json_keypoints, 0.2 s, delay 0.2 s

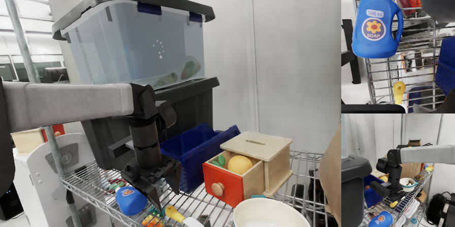R 514 34 59, 10 13 -99, 99 -3 10, 59. Camera 258 -253 345, 72 66 -21, 65 -75 -15
{"arm": {"points": [501.6, 18.9, 176.9, 474.5, 35.3, 54.7, 552.6, 33.2, 62.3]}}

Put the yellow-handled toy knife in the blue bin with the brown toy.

{"arm": {"points": [504.4, 25.2, 151.0, 476.9, 41.5, 28.5, 557.1, 40.6, 37.0]}}
